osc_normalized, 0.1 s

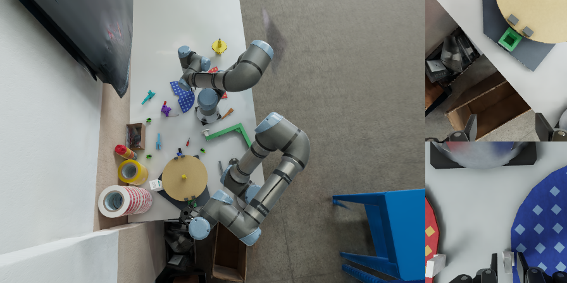R 23 -498 32, 1 25 -97, 100 -3 1, 25. L 297 299 272, 0 -1 -100, -87 -50 1, 66. Camera 219 244 1429, -11 -24 -96, -91 42 0

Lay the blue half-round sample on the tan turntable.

[-0.001, 0.000, -0.002, 0.000, 0.000, 0.000, 0.43, 0.000, 0.000, 0.000, 0.000, 0.000, 0.000, -0.51]
